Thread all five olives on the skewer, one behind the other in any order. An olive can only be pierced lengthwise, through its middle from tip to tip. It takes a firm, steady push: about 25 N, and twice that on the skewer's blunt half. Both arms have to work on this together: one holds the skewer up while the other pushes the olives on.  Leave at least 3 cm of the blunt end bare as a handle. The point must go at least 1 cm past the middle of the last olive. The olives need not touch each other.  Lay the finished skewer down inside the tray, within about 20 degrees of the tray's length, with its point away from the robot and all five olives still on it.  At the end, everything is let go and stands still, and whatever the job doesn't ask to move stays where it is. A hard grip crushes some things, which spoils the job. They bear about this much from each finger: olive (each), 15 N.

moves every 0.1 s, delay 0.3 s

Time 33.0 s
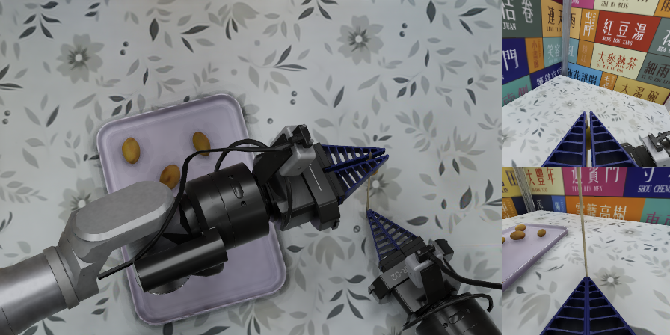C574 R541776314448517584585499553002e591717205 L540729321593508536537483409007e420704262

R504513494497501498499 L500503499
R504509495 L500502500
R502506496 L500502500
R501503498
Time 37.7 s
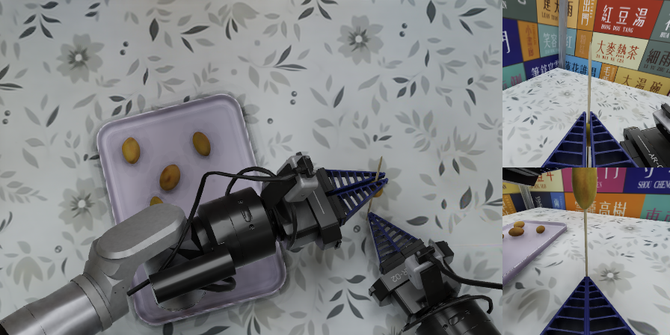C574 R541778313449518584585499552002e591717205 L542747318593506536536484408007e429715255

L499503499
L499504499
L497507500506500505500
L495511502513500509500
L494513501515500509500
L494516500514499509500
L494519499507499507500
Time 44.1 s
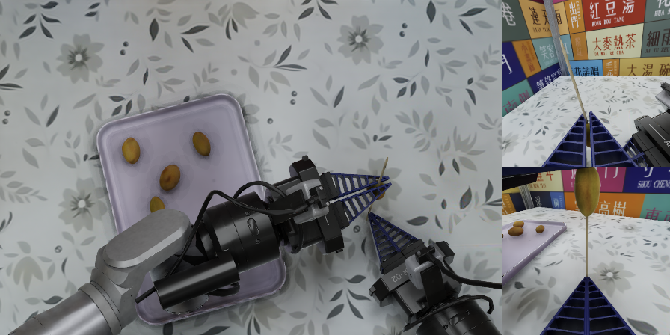C574 R541778313449518584585499552002e591717204 L544748317594504535534510407007e432717252

L486540496497498508500
L486540496497497508500
L486540497496497509500
L486540497496497509500
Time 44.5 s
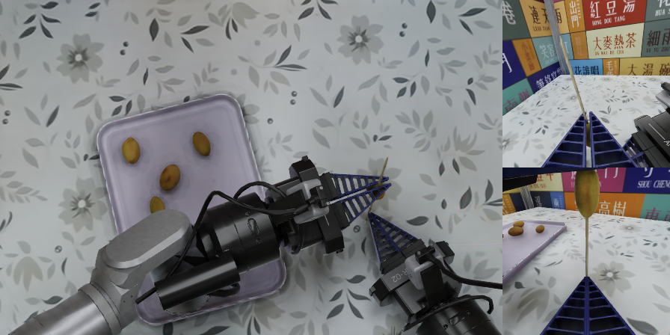C574 R541778313449518584585499552002e591717204 L544749317594504535534509407007e432717252

L486540497496497509500
L485540497496497509500
L485540496496497509500
L486540496496497509500
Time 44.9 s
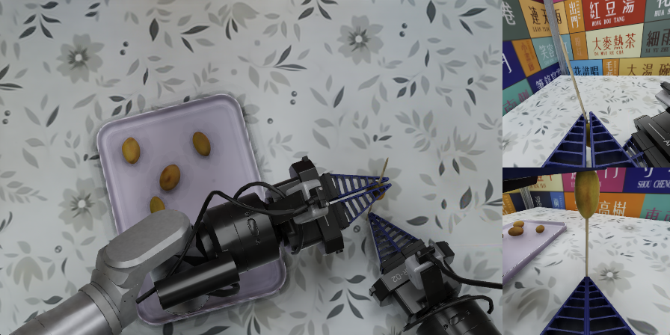C574 R541778313449518584585499552002e591717204 L544749317594504535534509407007e433717252

L486540496496497509500
L485540496497497509500
L485540496497497509500
L485540496496497509500
L485541496496497508500
L485541496496497508500
L485541496496497509500
L486541496496497509500
L488532499497498507500
L490524501498498506500
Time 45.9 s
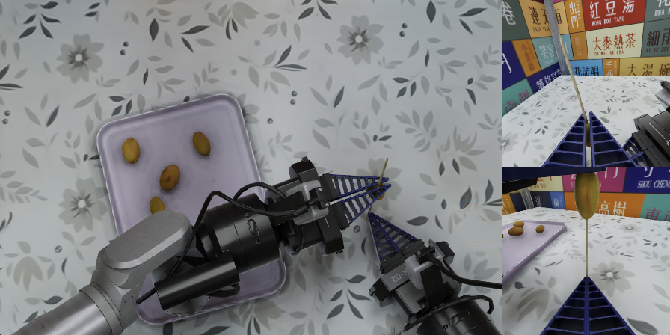C574 R541778313449518584585499552002e591717204 L544749317594503535534510407007e433717252

L489525501498498506500
L489526500497498506500
L489526500497497506500
L490526500498497506500
L490526500498498506500
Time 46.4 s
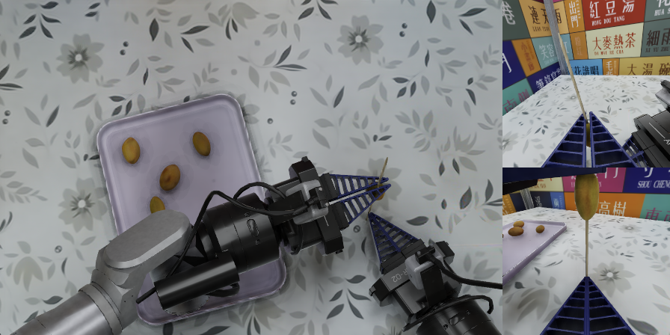C574 R541778313449518584585499552002e591717204 L544749317594504535534510407007e433717252

L490526500498498506500
L490526500498498506500
L490526500498498506500
L488528499497498507500
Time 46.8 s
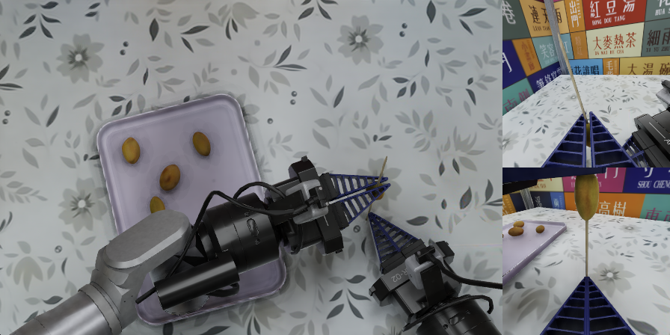C574 R541778313449518584585499552002e591717204 L544749317594504535534509407007e432717252

L487530499497498508500
L487532498497497508500
L487533498497497507500
L487533498497497507500
L487534498497497507500
L487535498497498507500
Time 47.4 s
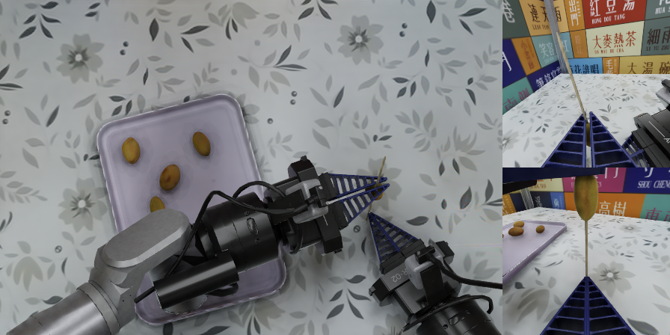C574 R541778313449518584585499552002e591717205 L543749317594505535534509407007e432717252

L487535497497498507500
L487535498497497508500
L487535498497497508500
L487535498497497508500
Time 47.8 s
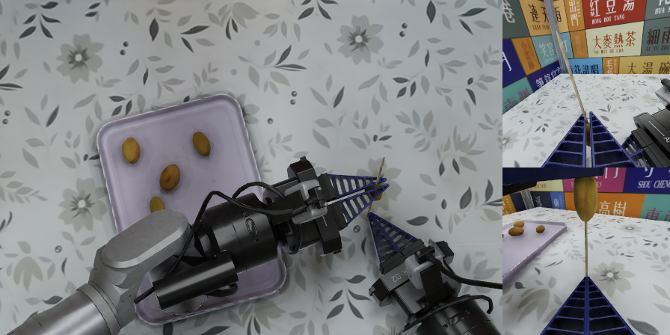C574 R541778313449518584585499552002e591717205 L543750317594505535534509406007e432717252

L487535497497497508500
L487534497497497507500
L487534497497497507500
L488534497496497507500
L488534497496498508500
L488535497497498508500
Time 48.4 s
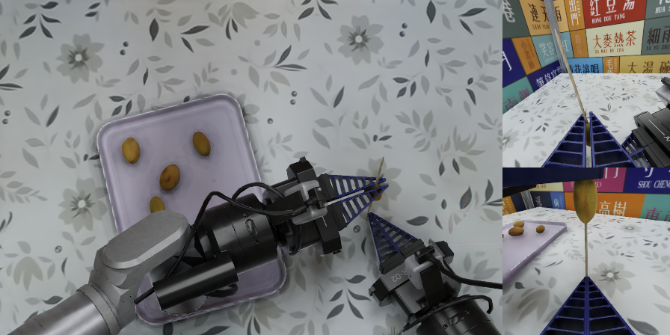C574 R541778313449518584585499552002e591717205 L543750317594505535534510407007e432717252

L488534497497498508500
L487534497497497507500
L487534497497497507500
L488534497497497507500
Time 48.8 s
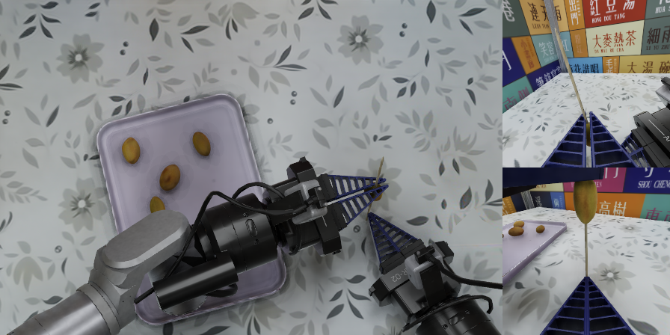C574 R541778313449518584585499552002e591717205 L543750317594505535534509407007e432717252

L488534497497498507500
L488534497497498507500
L487535497497498508500
L488535497497497508500
L488534498497497508500
